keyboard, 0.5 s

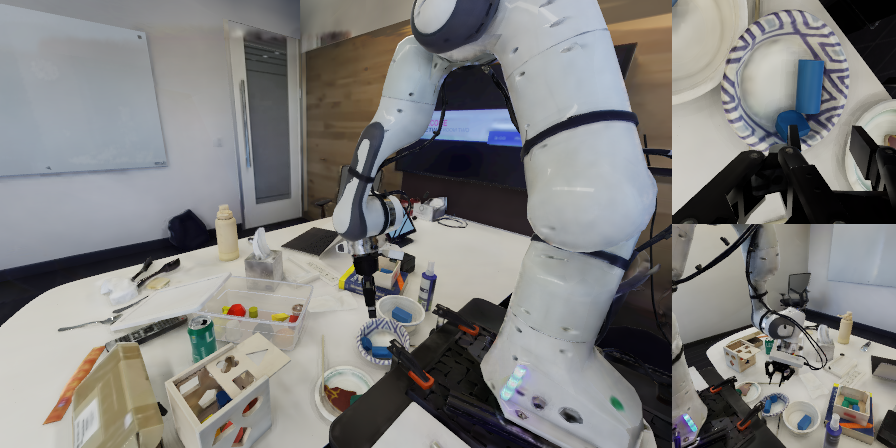R 118 478 626, 19 94 -28, -13 -26 -96, 42. Camera 610, 1 34 94, 100 -3 0

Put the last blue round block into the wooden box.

> d25 f63 s19 i1 e4 j5 x1
